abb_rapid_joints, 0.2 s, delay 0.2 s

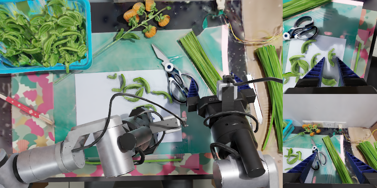R joints 24 -12 7 -135 -12 49 -92, 341 -217 99, 80 12 -59, 14 -99 -1, 103. L joints -29 20 -59 -113 25 81 92, 212 -67 22, 10 -39 -91, -97 -24 0, 42. Camera 252 -32 1020, 5 0 -100, 0 -100 0
T_ROB_R: MoveAbsJ [23.7,-12.0,7.3,-135.1,-12.0,49.4,-92.5], vmax, fine, tool0;
T_ROB_R: g_MoveTo 103.4;
T_ROB_L: MoveAbsJ [-28.6,19.5,-59.2,-112.8,25.4,81.1,91.7], vmax, fine, tool0;
T_ROB_L: g_MoveTo 41.7;

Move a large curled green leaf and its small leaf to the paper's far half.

T_ROB_L: MoveAbsJ [-29.4,20.3,-60.9,-111.2,25.7,78.8,90.5], vmax, fine, tool0;
T_ROB_L: g_MoveTo 40.9;
